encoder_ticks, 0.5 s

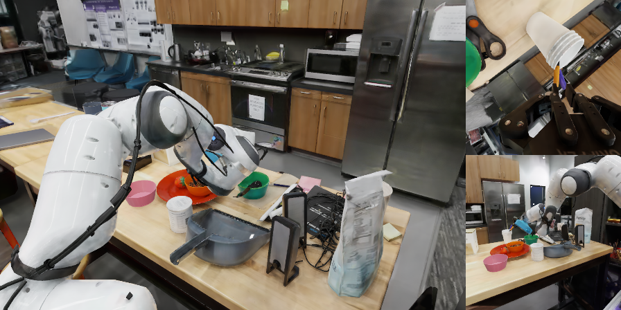R joints 25 44 -29 -95 -35 211 94, 836 150 151, 87 21 -44, 15 74 66, 20. Camera -122 -336 623, 79 43 -44, 46 -89 -3
2337,2554,1713,962,1652,4447,3112,20

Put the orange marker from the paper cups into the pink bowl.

2263,2613,1794,1071,1651,4412,3086,20
